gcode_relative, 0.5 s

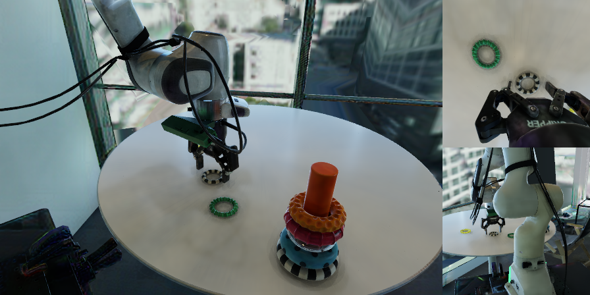R 557 59 9, 0 -1 -100, -16 99 0, 88. Camera 191 -426 417, 56 68 -47, 77 -63 0

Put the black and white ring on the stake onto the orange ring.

G91 G1 X0.0 Y-0.7 Z-0.5
